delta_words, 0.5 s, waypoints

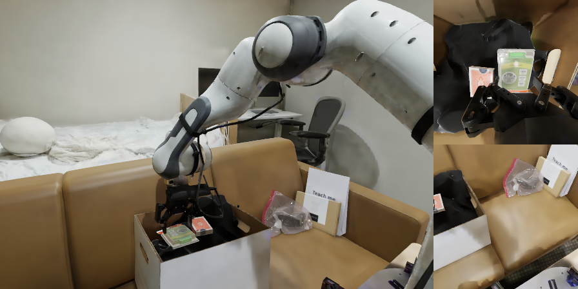R -126 501 652, 0 99 -17, -85 -9 -51, 88. Camera 742, 1 28 96, 100 -2 0

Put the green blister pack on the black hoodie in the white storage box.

R right 12 up 135 near 8 tipaway 0
